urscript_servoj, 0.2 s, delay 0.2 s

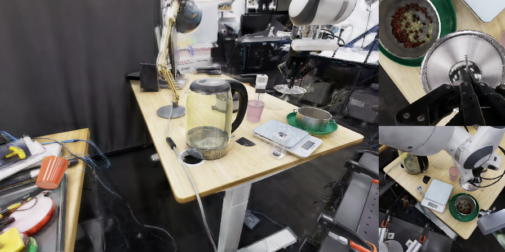R joints -26 15 -4 -124 4 139 16, 488 -281 156, 0 1 -100, 76 64 1, 4. Camera 216 525 388, 65 -58 -49, -67 -74 -1
servoj([-0.4576, 0.2690, -0.0666, -2.1618, 0.0678, 2.4194, 0.2871])
rq_move(244)

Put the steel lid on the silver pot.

servoj([-0.5131, 0.1627, -0.1104, -2.4186, 0.0715, 2.5704, 0.1918])
rq_move(255)
